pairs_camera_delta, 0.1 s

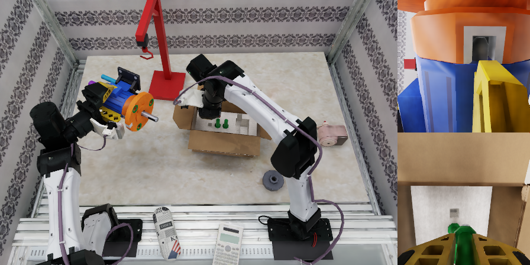R 27 -71 919, -13 27 95, 9 -96 28, 12. L -238 -89 775, 59 -62 51, -5 60 80, 86. Camera 956, -2 -49 -87

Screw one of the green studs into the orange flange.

R: position x=+5 y=+15 z=+15 rotation rx=-7.5 ry=+3.0 rz=+0.3 grip=-12 | L: position x=+0 y=+0 z=+0 grip=-40
